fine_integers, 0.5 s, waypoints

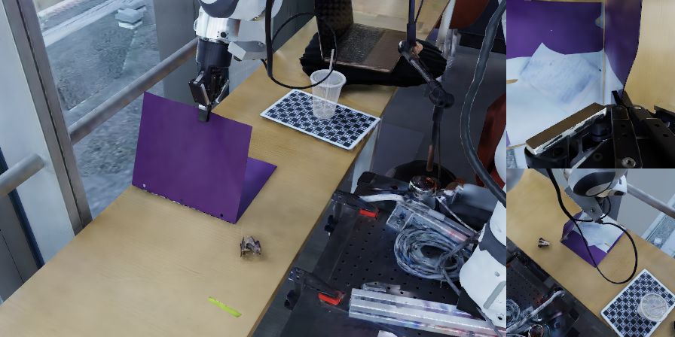R 664 -34 211, 0 38 -93, -1 93 38, 2. Camera 118 752 826, 37 -69 -63, -88 -48 0
66371,-3442,21139,-204,30820,6063,170

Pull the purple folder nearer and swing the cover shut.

66536,-3977,20869,-168,30684,6425,3954
